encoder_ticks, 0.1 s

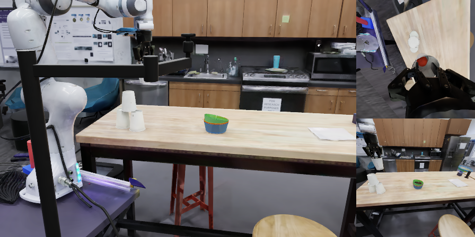R joints 0 -19 -12 -119 -3 103 86, 458 -111 306, 1 2 -100, 99 -13 1, 46. Camera -766 -809 481, 88 38 -29, 40 -92 0
2046,1836,1912,692,2012,3219,3025,46

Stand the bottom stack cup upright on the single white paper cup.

2070,1748,1977,616,2011,3216,3114,47
